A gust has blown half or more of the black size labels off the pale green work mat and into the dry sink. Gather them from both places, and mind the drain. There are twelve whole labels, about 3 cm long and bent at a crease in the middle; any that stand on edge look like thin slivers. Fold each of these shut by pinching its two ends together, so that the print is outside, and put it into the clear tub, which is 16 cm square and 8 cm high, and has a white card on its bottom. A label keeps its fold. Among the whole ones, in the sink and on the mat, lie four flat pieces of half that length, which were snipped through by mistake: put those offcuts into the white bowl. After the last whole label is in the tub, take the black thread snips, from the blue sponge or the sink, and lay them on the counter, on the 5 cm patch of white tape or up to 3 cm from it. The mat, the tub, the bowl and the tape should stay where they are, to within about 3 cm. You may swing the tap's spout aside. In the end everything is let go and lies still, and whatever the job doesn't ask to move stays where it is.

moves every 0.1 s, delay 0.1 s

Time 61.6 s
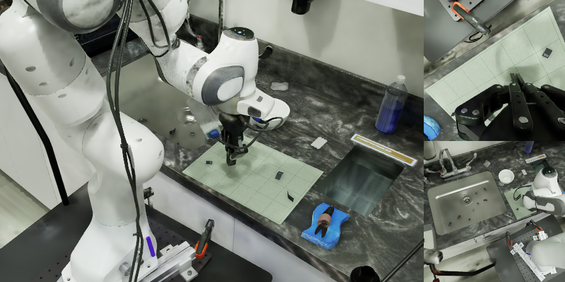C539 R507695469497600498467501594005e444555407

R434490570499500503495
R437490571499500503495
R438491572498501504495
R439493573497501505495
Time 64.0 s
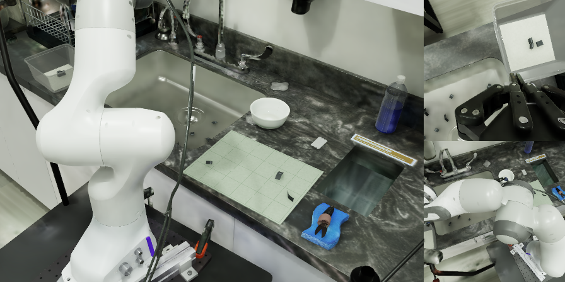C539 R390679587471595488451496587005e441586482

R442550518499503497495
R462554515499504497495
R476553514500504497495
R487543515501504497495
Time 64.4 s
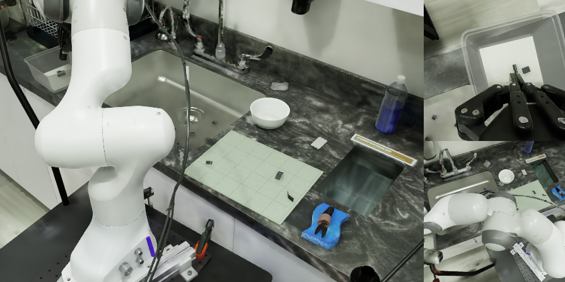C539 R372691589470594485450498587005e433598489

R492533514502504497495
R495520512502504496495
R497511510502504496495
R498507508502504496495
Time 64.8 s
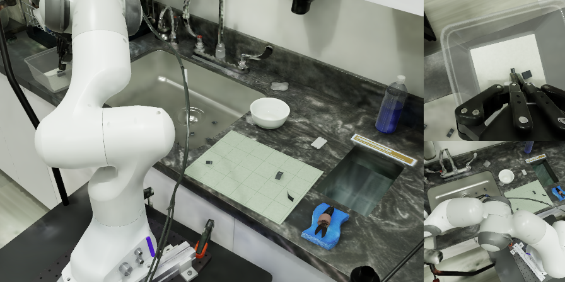C539 R369699591470594485451498587005e431605492

R499505507502504496495
R500506505502504496495
R501507505502503496495
R500507504502503497495
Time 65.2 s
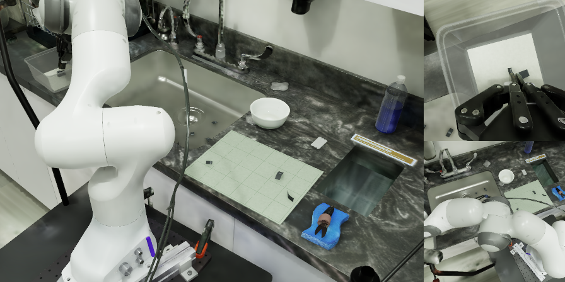C539 R369699592470595486452498588005e430606492

R500506503501502498495
R501504502
R502502501
R502500501
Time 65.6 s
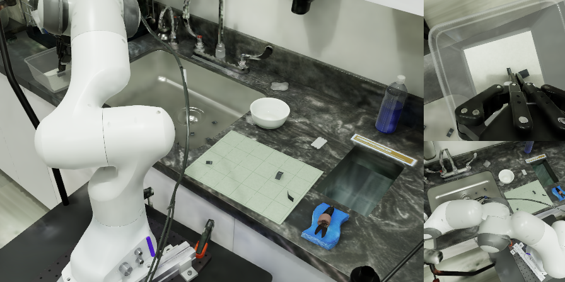C539 R369701592472595487453498588005e430606492

hold
hold
hold
hold
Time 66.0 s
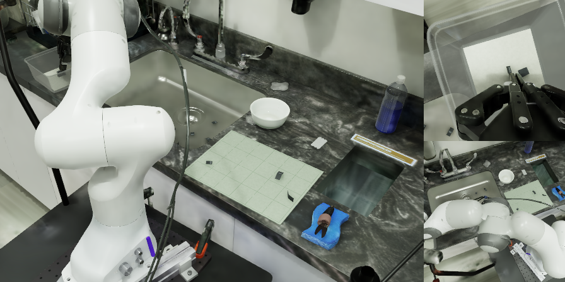C539 R369701593472595488454498589005e430607492

R499499499500500500514
R499499499500500500513
R502493499500500500512
R505488499
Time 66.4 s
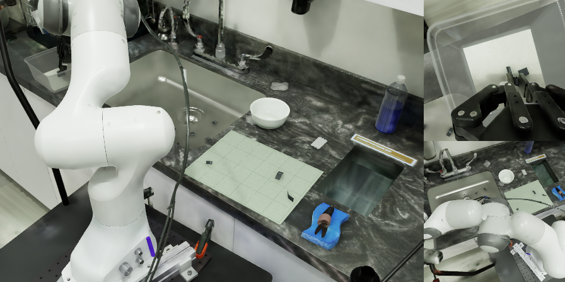C539 R369701593472595488454498589018e430606492

R511475498
R516464496
R530451493
R543444488
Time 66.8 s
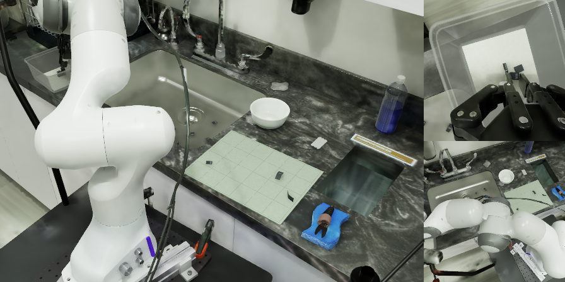C539 R370696595472596490454496589019e431604491

R565451483497501499536
R582463477496502499536
R591481464496504498532
R592494453495505498523
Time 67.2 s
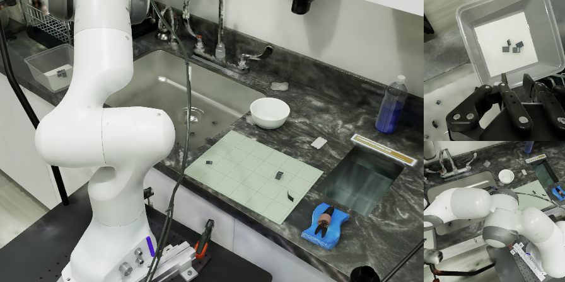C539 R391682596475596492458497591042e438593487

R585503437495507498513
R577506426497508498500
R572506417498510497500
R570505412498511497500
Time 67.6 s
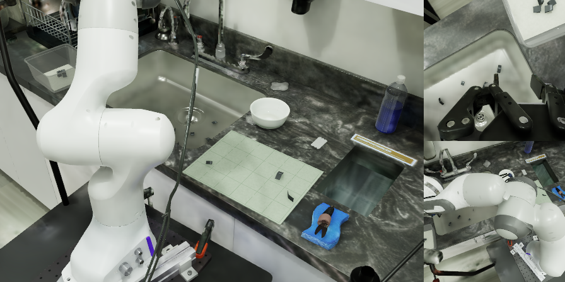C539 R417684584478597490467502594055e447580477

R569504410499511497500
R569504411499512497500
R569504413500513497500
R568504415500513497500
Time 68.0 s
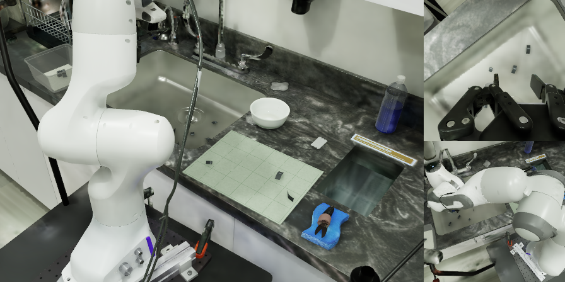C539 R436687566482598490479506598055e450569465

R567504416501513497500
R566505418501513497500
R565505420502514497500
R565505421502514496500
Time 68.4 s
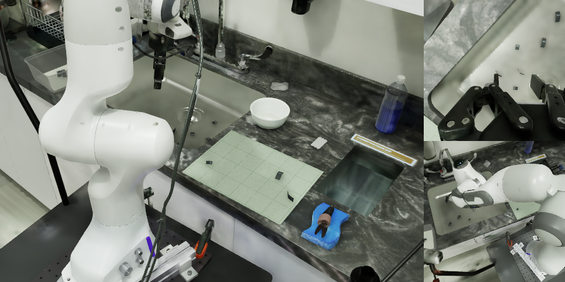C539 R461690544486599492497508600055e453561450

R565505422502513496500
R565505423502512495500
R566505424502512495500
R565505426502512495500
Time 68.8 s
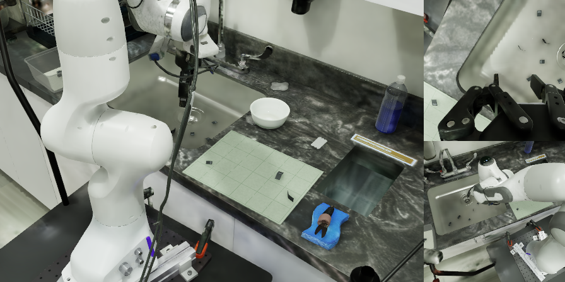C539 R482692524489599494514507599055e455557438

R565505427502511495500
R565506428502511495500
R564506429502510495500
R564506430502510495500
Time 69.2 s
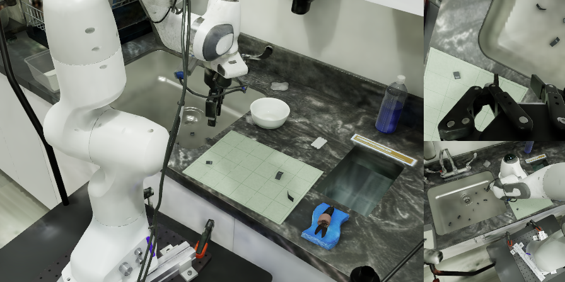C539 R502694507493600496527506596055e456556431

R564507431502509496500
R564507432502508496500
R563507434502507497500
R563508436502506497500
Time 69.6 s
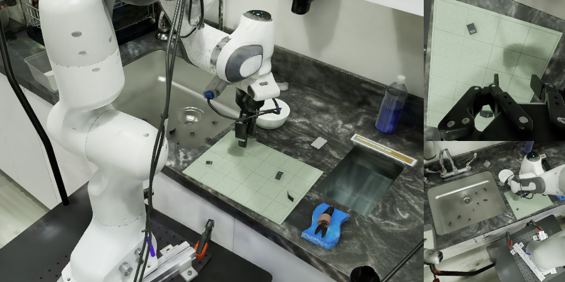C539 R523697488497600498539503592055e459556427

R554514445501504498500
R547519453500502498500
R532523470
R520526484
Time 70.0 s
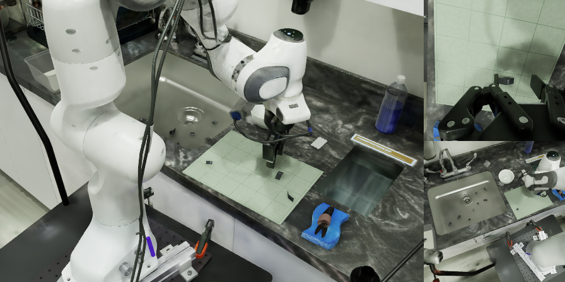C539 R541700469501600500546500589055e464556427

R509520495
R504514500
R502507501
R501503502
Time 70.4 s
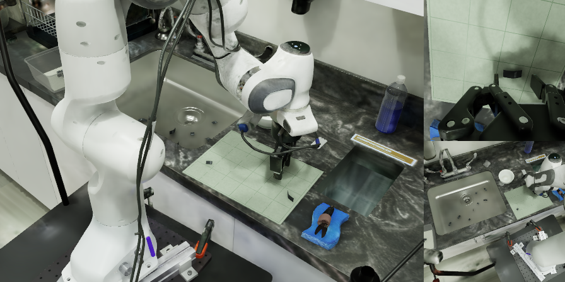C539 R543704467501600498546501589055e468558430

R500501502502498501500
R499501502502498501500
R499502501
hold
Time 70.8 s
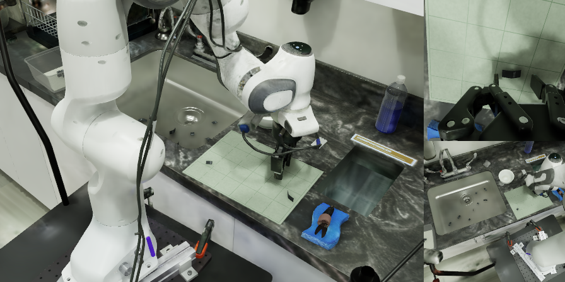C539 R543705468500600499545500589055e468558431

hold
hold
hold
hold
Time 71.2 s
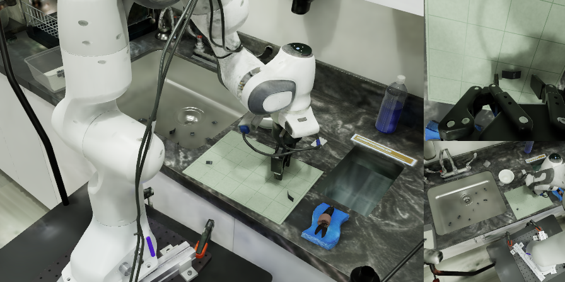C539 R543705468500600500544500590055e468558431

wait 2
R498503501
R496506502500502500500
R495508501
R494508499
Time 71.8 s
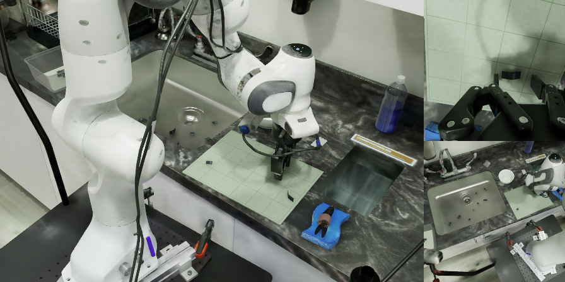C539 R543706468500600500545500589055e469558432

R494506498
R495504498
R495502499
R495501499
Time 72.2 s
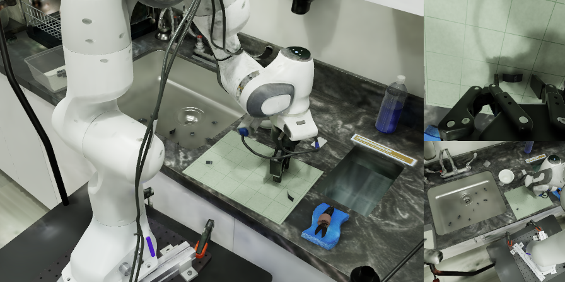C539 R543707468500600500545500589055e470559433

R495501500
R495501499
R496500500
R497499500
R498499501
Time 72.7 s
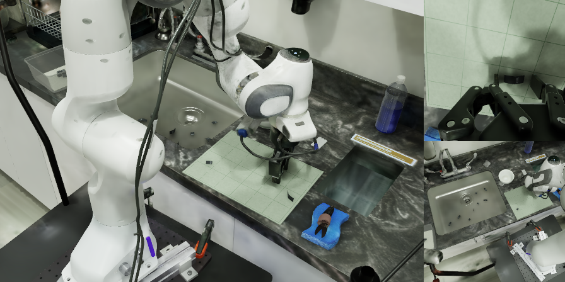C539 R542708468500600499545501589055e470559433

R498498501
R498498501
R499498501
R499498501
R499498501
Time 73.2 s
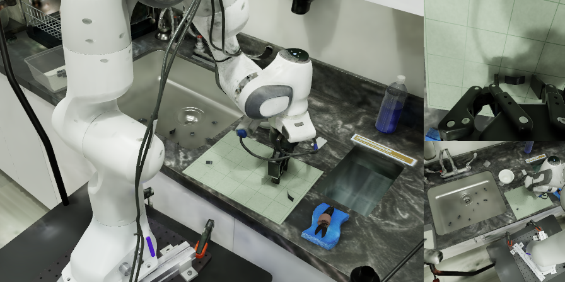C539 R542708468500600500546500589055e470559433

R499498501
R499499501
hold
hold
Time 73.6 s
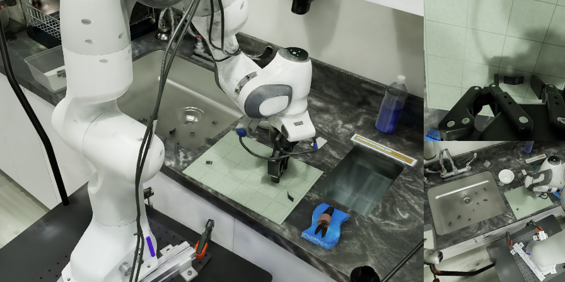C539 R541708468500600500546500589055e469559433

hold
hold
R500500499500499500460
R500500499500499500460
R500500499500499500460
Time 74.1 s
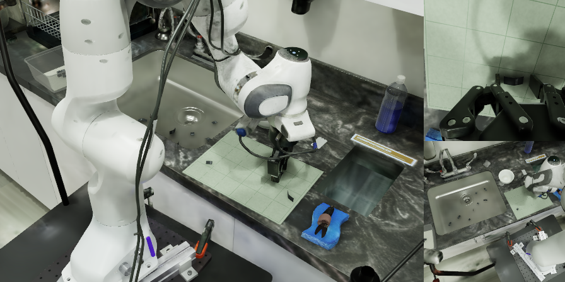C539 R541708468500600500546500589046e469558433

R500500499500499500460
R501500499500499500470
R501500499500499500481
R501500499500499500491
